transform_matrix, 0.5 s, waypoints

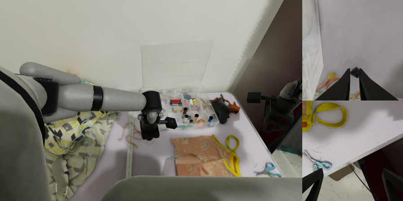R 410 -388 140, 0 1 -100, 87 -49 0, 83. L 402 66 29, 0 0 -100, -99 -16 0, 12. Base. Camera 65 61 607, 70 0 -72, 1 -100 1
right matrix: 0.490 0.872 0.001 0.410 0.872 -0.490 0.007 -0.388 0.006 -0.002 -1.000 0.140; gripper: 0.083
left matrix: 0.161 -0.987 0.004 0.402 -0.987 -0.161 0.002 0.066 -0.001 -0.004 -1.000 0.029; gripper: 0.012
base: 0.000 0.000 0.000

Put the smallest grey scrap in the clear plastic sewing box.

right matrix: 0.484 0.875 0.008 0.410 0.875 -0.484 0.002 -0.387 0.006 0.006 -1.000 0.139; gripper: 0.084
left matrix: 0.170 -0.985 -0.008 0.412 -0.985 -0.170 -0.005 0.066 0.004 0.009 -1.000 0.089; gripper: 0.010
base: 0.000 0.000 -0.001
